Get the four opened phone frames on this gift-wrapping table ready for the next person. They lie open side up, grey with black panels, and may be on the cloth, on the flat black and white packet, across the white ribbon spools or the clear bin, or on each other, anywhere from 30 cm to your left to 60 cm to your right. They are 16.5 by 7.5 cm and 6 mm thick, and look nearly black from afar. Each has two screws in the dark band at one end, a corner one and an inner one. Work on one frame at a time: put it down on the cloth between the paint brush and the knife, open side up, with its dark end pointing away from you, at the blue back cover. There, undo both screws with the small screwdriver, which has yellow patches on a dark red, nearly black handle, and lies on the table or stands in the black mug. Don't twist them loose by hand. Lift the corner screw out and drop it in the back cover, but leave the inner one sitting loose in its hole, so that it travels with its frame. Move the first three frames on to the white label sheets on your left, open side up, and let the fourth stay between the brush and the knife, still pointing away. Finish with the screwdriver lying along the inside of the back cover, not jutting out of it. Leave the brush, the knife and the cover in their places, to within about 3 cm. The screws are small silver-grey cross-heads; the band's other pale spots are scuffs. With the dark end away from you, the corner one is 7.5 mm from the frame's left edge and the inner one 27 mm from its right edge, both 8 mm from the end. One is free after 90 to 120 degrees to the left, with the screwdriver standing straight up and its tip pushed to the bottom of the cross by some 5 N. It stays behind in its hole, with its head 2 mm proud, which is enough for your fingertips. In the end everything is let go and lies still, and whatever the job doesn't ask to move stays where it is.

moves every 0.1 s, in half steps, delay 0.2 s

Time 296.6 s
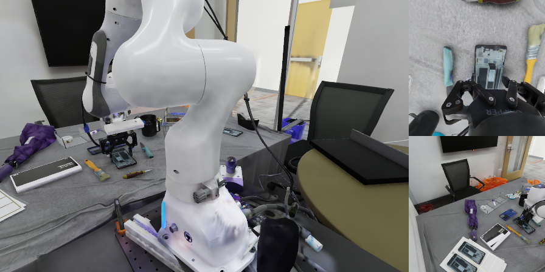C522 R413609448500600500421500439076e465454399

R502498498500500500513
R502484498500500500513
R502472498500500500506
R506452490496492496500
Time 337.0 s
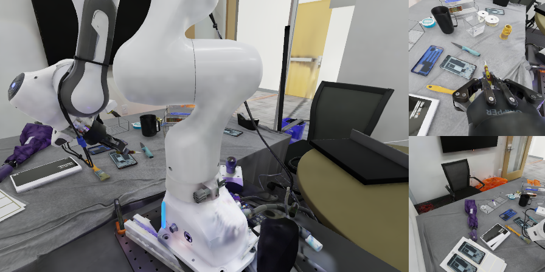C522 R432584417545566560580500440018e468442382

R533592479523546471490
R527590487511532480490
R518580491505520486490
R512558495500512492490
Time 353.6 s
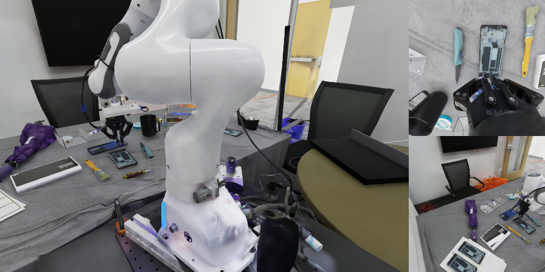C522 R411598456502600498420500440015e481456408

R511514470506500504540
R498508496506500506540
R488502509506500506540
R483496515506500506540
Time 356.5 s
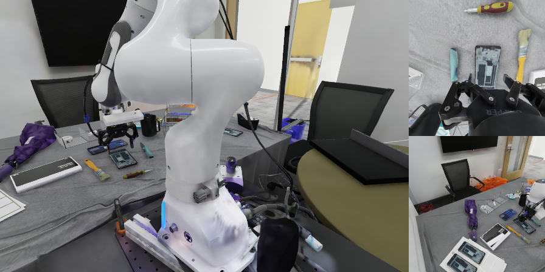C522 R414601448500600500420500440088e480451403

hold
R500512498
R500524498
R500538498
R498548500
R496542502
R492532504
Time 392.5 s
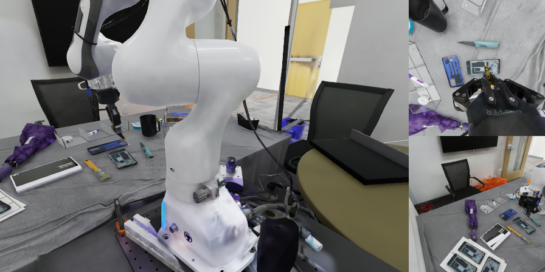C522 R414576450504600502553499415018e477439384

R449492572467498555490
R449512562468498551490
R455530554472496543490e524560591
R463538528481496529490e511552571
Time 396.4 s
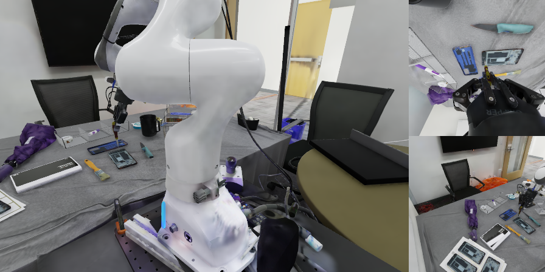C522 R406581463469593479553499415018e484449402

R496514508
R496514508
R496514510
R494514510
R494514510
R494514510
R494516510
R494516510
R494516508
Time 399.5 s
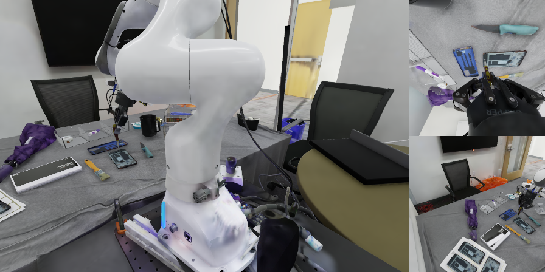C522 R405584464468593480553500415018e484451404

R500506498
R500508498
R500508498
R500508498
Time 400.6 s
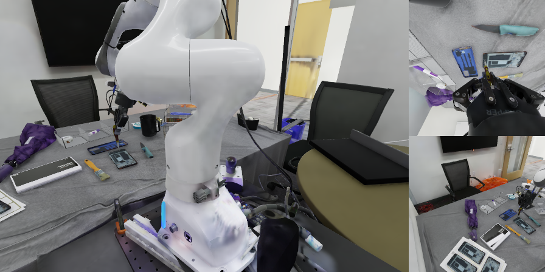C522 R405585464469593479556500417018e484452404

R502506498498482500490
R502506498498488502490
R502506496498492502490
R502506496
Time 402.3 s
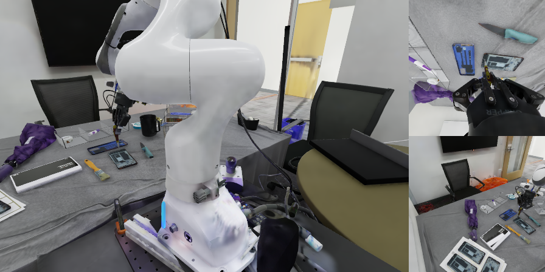C522 R406585464474593474571500429018e483454407

R494506500498450500490
R494506500500448500490
R494506498500448500490
R494506498500446500490
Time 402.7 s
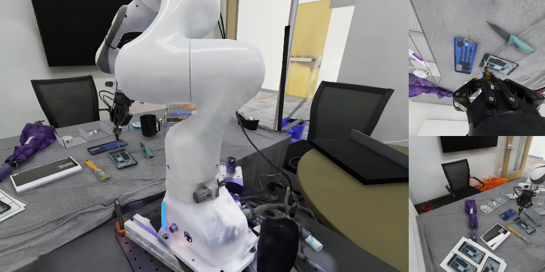C522 R406585464481593468586500449018e482457409

R492506498498446500490
R492506498498446500490
R492506498498448502490
R492506498498448502490
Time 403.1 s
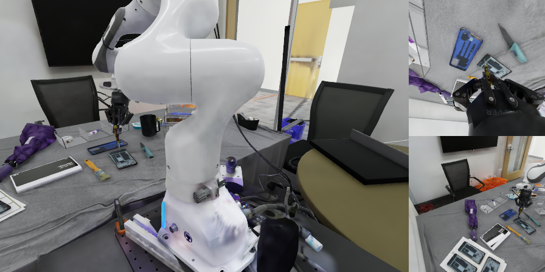C522 R406585464491593464597499474018e480460411

R492506498498446502490
R490506498498446502490
R490506498500446502490
R490506496500446502490
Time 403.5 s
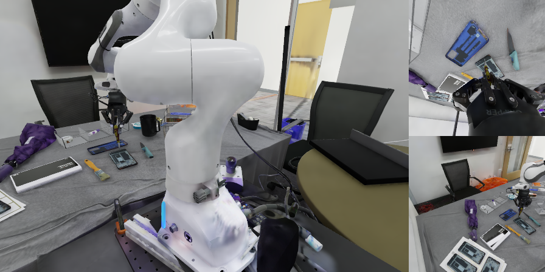C522 R406585464501593463600499502018e478463413

R490506496500452500490
R490506496498456500490
R492506498498464502490
R492506498498472502490e505524516
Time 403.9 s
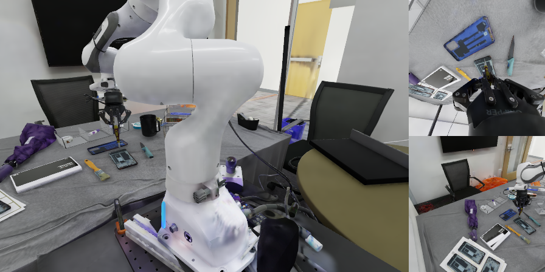C522 R406585464511593464596499527018e475466414

R494504500498482502490e517520519
R496500500498490502490
R498498500
R498494500
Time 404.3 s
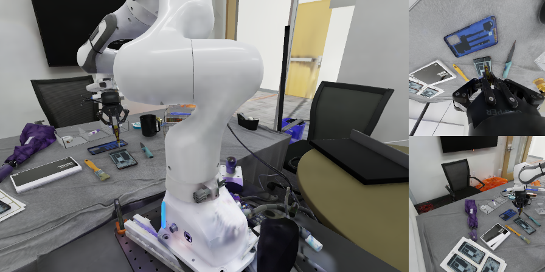C522 R406585464517593466592498539018e475468415

R498490500e528508511
R496484498e530506511
R494480498
R492476498500506504490
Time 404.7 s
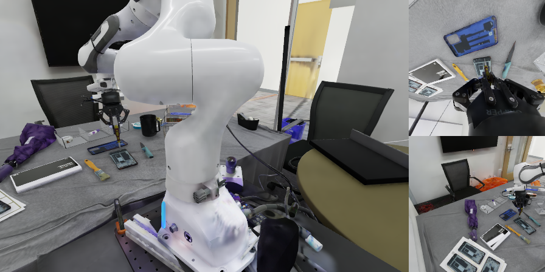C522 R407585464517592466591498541018e477469416

R490472498500506502490
R490472496502506502490
R490474496e522500505
R490476496e524502505
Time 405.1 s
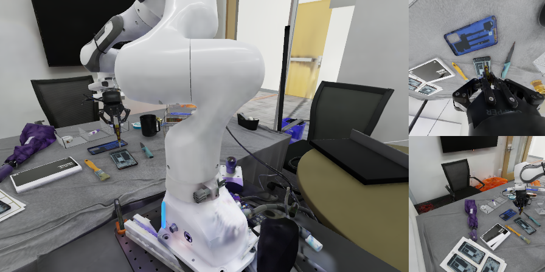C522 R407584464516592465591500541018e479470417

R492478494502506500490
R492484494500506500490
R492486494500506500490
R490486494500506500490
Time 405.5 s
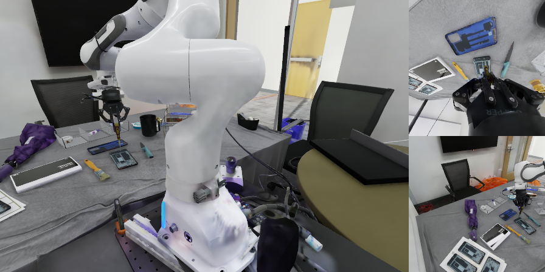C522 R407582464516592465591500541018e481470418

R488484495502506502490
R490484498
R496488498
R500494498
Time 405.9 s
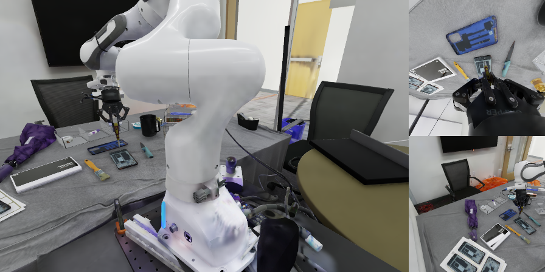C522 R406581464515593465592500540018e481470418

R504498498
R504500498
R504500498
R504500496
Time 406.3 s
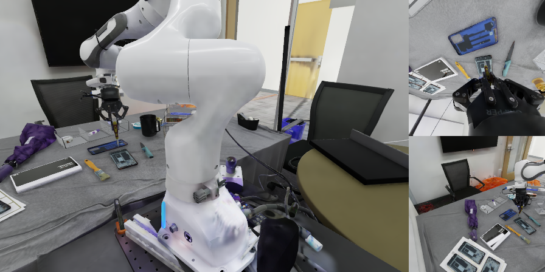C522 R406581464514593465592500539018e482470418

R502500496500510498490
R500500494500520498490
R494496492500548500490
R489494487500572502490
R483492483500598504490
R483488481502614504490
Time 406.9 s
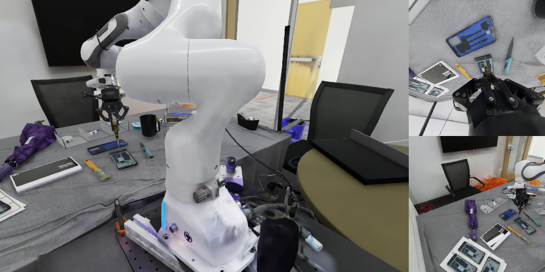C522 R405581463510592463598498521018e484469418

R483484477502624502490
R485482473502628500490
R489482471502620498490
R493482474502610496490
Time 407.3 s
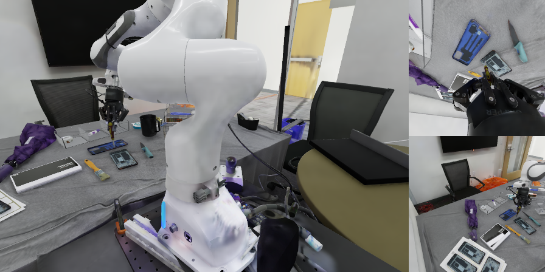C522 R401581462485592464593500463018e489464415

R499484478502592496490
R501486484504578496490
R504494492504554498490
R508502498506538498490
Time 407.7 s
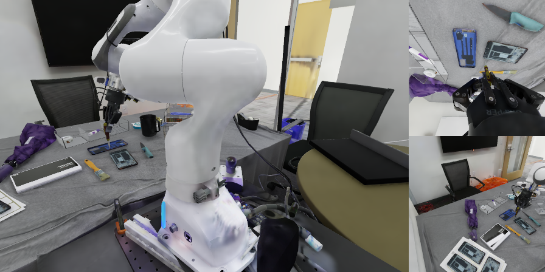C522 R398580458471592473564498423018e492457410

R508500504506522498490
R506498508506514500490
R503492512504508500490
R499490514504506500490
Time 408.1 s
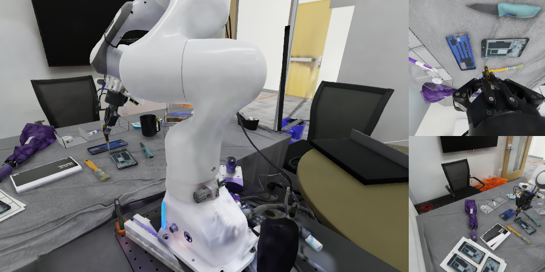C522 R399582456469592478553498415018e492454407

R499488514504506500490
R499488514506506500490
R499488512506504500490
R498492506
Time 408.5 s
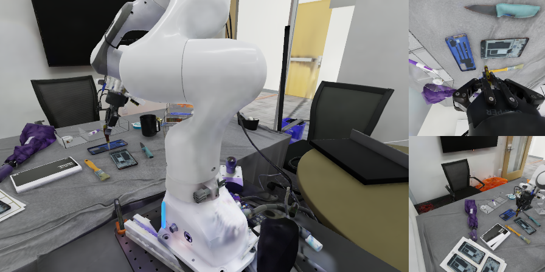C522 R399581457468592479551498414018e492453407

hold
hold
R500504498
R500504498
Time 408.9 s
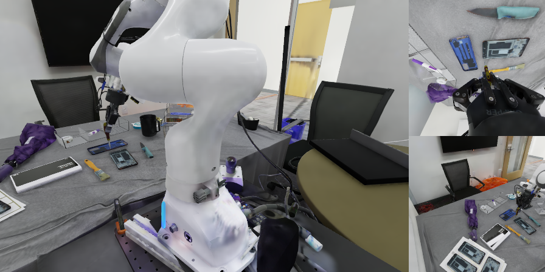C522 R399580458468593481551500414018e491452405

R500504500
hold
hold
hold
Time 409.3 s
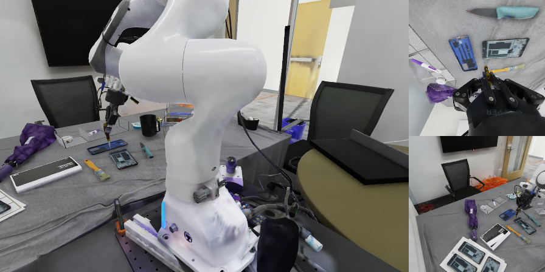C522 R399580457468593481550500414018e490451405

R498508500
R498516500
R498518500
R496520500
R494518500
R492514500
R492512500
R494512502
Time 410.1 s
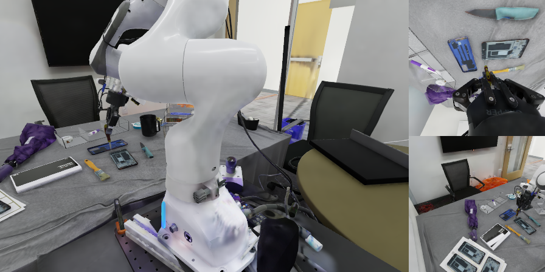C522 R400582457468593482550500413018e490452405

R494512502
R494512502
R496510504
R498506504
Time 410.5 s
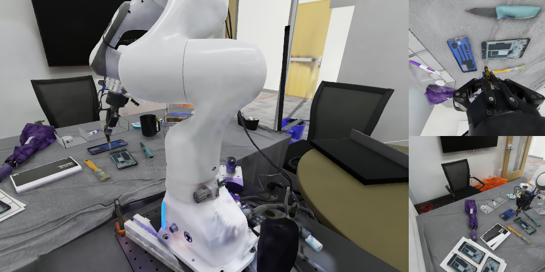C522 R399583457468593481550500413018e490452406

R498504506
R498502508
R498500508
R498500506
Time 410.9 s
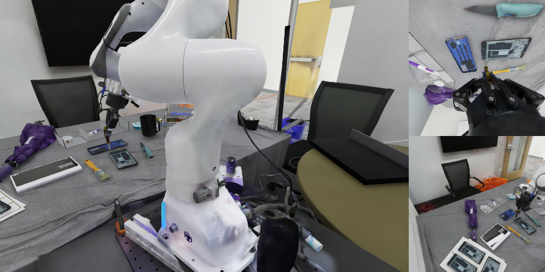C522 R399584457468593481550500413018e490453407

R498502504
hold
hold
hold
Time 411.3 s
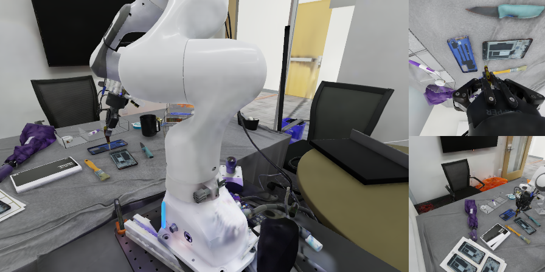C522 R399584457468593481551500414018e490453407

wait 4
R502502498
R502504498
R502504498
R502506498
R502506498
R502508498
R500508498
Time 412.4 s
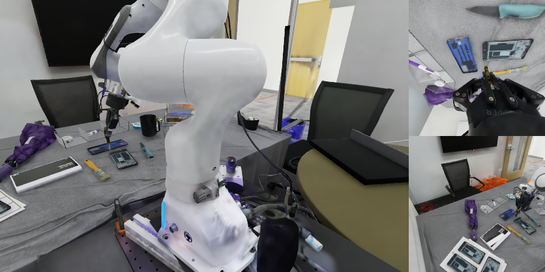C522 R399585457468593481551500414018e490454407

R500508496
R502508496
R502508496498498500490
R502508496498494500490
R502508496498488500490
R502508496498484500490
R500508496498480500490
R500508496498478500490
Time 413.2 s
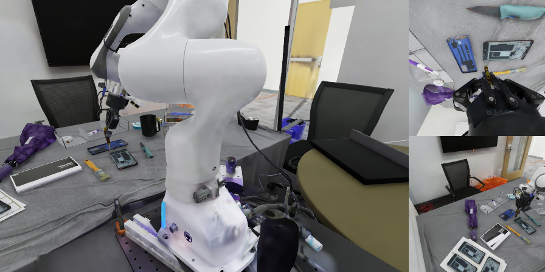C522 R399585457469593480554501416018e490454408

R500508496496484500490
R502508496496490500490
R502508496496494502490
R502508496
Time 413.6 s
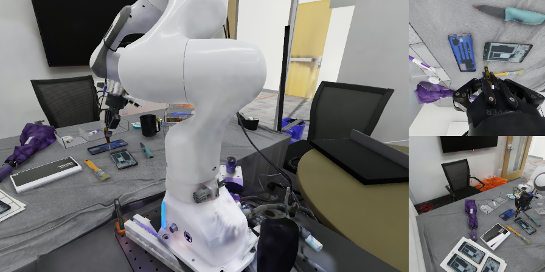C522 R399585457471593478561500421018e490455408

R502508496
R500508496
R500508496
R500508496
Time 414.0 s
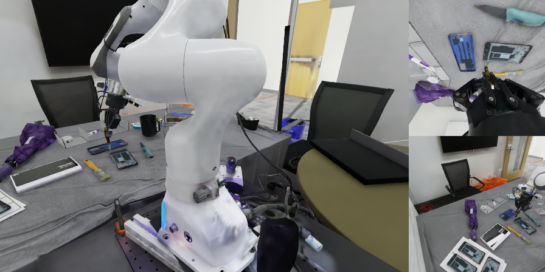C522 R399585457471593478562500422018e490455409

R502508494
R500508494
R500508496498494500490
R500508496498488500490
R500508496498478500490
R498508498498470500490
R498508498496460500490
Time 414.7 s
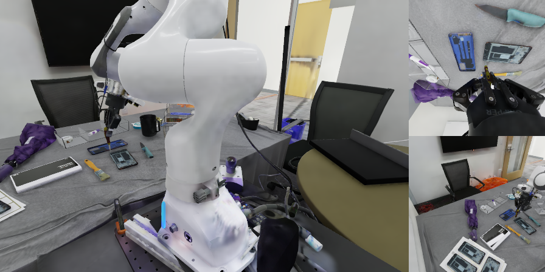C522 R399585457472593476566501425018e490456409

R498508498496454500490
R496508498496450502490
R496508498496448502490
R496508496496446502490
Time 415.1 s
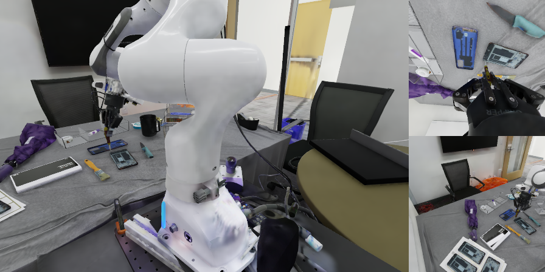C522 R399585457479593471580500441018e489459412

R496508496496446502490
R496508496496446500490
R494508496496446500490
R494508496496446500490
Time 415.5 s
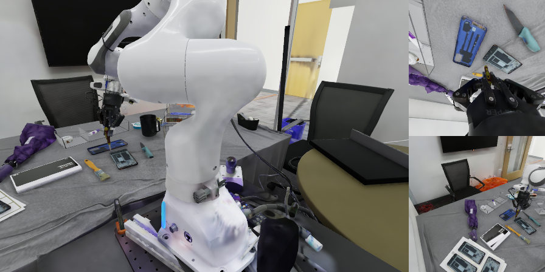C522 R399585458487593466594500465018e487463414

R494508494496446502490
R494508494496446502490
R494508494496446502490
R494508494496446502490
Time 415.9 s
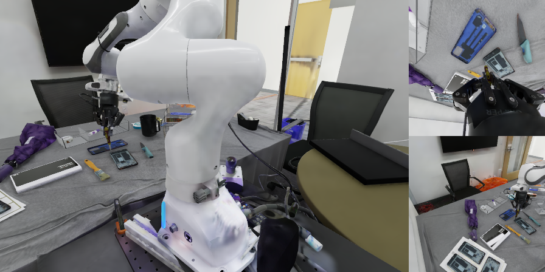C522 R399585458498593464600499492018e484466416

R494508494496446500490
R494508494496450500490
R496508494496454500490
R496508494494464502490
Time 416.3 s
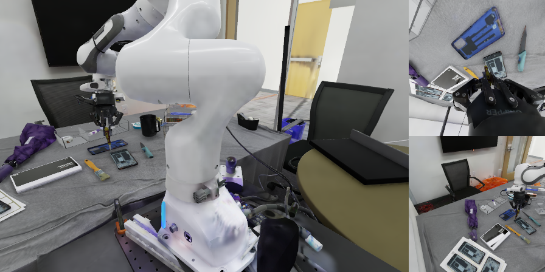C522 R399585458508593465598499519018e481469417

R498508494494472502490
R500504496494482502490
R502502496496490502490
R502498496496496502490
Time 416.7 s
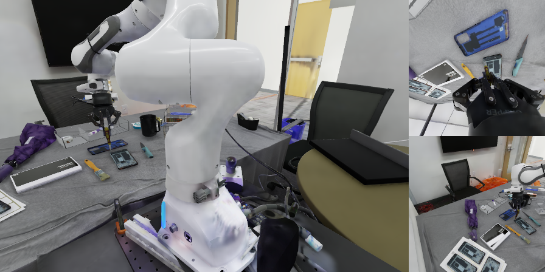C522 R399585458514593466594499534018e478470418

R502494494
R500490494
R500486494
R500482494
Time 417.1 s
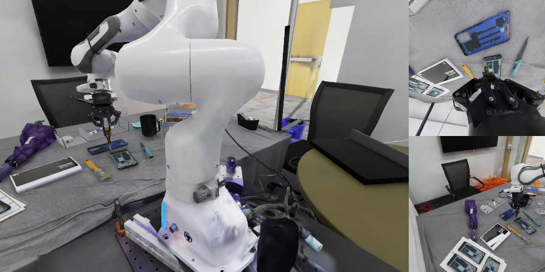C522 R399585458514593466593499536018e478471418

R500476494
R500474494
R500472494e518498503
R502474494e520498503
R502476494
R500484494
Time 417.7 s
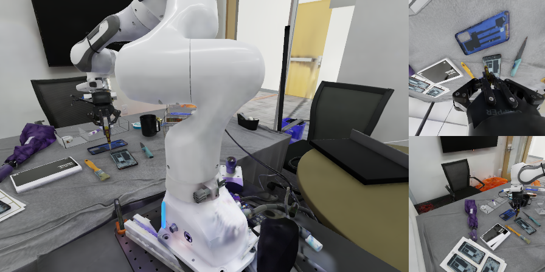C522 R399583458515593466593499537018e478471418

R500488492
R498490492
R498490492
R498490494
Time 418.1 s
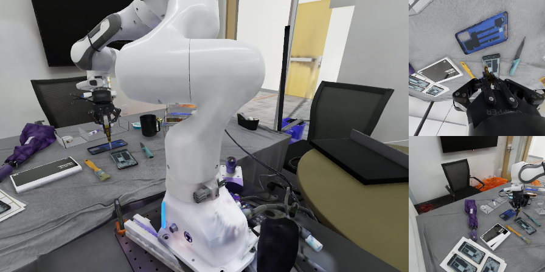C522 R399582458515593466593499537018e479470418

R500492496
R500496496
hold
R500502496
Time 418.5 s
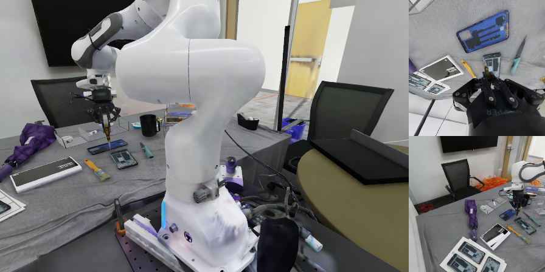C522 R399581458514593465593500537018e480471418

hold
hold
hold
hold
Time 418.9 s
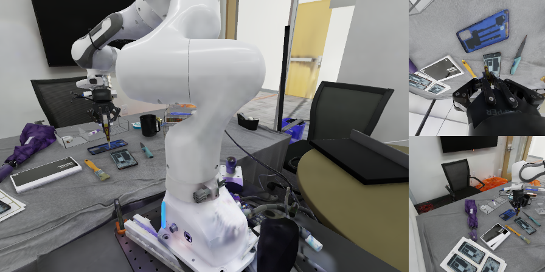C522 R399581457513593464593500536018e480471418

hold
R500486498
R500470498
R504464500514510503490
R510460502524520507490
R514470503551540512490
R520484499571556513490
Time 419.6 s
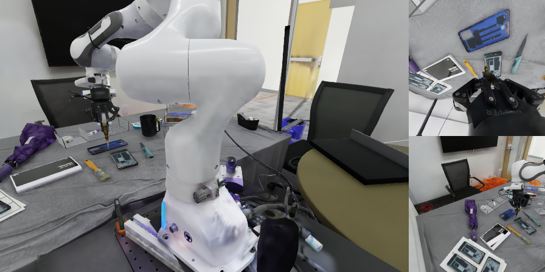C522 R397578457511594466595501532018e482467416

R522500493586566504490
R529500483570552499490
R525502487568550495490
R514492499558542497490
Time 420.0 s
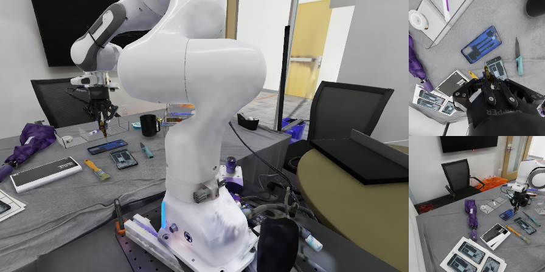C522 R396579458500600497600500504018e484456408

R497494512560546493490
R487490517556540495490
R473498523562546491490
R473496525554540492490
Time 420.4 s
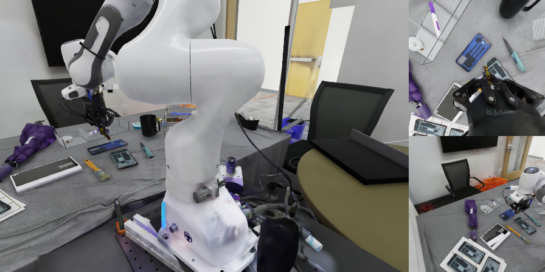C522 R397582457508597524598496481018e476450400

R462508540565552481490
R445518560575564471490
R431534573578566464490
R419554574570564461490
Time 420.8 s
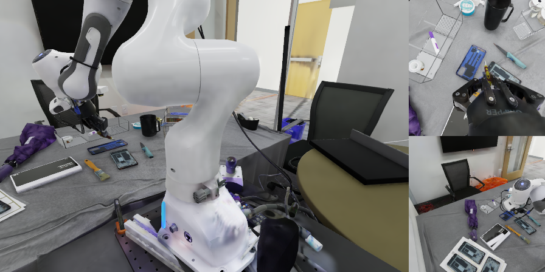C522 R396583459527584548590496456018e461454396

R427572573556552465490
R443584573543544470490
R463588562527530481490
R474582549516518491490
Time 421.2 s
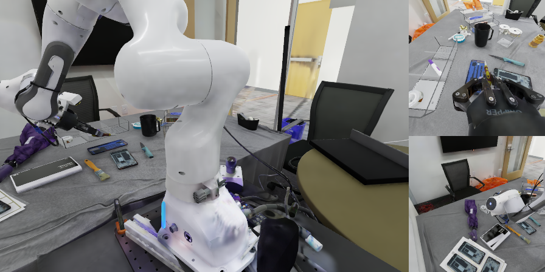C522 R387589465556558559574498432018e441474396

R480560535510510496490
R483536525508506498490
R483516517506502498490
R483506511506500498490
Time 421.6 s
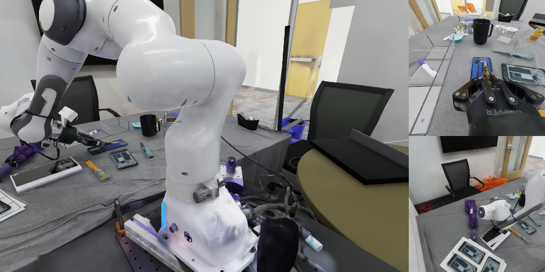C522 R386601470563553557568498427018e432491397

R484502509506498498490
R486502507
R488502507
R490502508
